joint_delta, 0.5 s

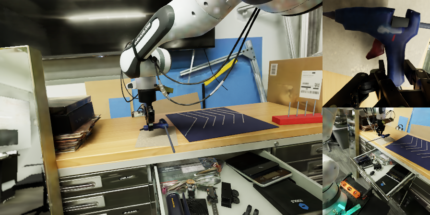R joints 16 41 0 -75 0 117 -70, 710 202 61, -1 0 -100, -100 8 1, 31. Camera 73 357 298, 92 -31 -23, -33 -94 -7

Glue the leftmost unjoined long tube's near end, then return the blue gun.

R480488504489511480475469
